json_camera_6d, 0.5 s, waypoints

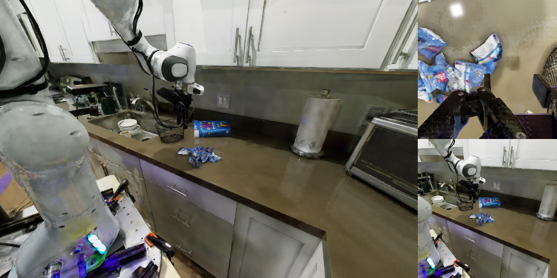R -135 -71 756, -14 83 55, -69 -48 54, 52. Camera 448, 1 -89 -45
{"arm": {"position": [-0.135, -0.071, 0.756], "rotation": [-0.709, 0.299, -0.639, -0.691, -0.479, 0.542], "gripper": 0.052}}

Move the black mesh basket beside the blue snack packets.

{"arm": {"position": [-0.177, -0.104, 0.871], "rotation": [-0.755, 0.284, -0.590, -0.631, -0.560, 0.538], "gripper": 0.053}}
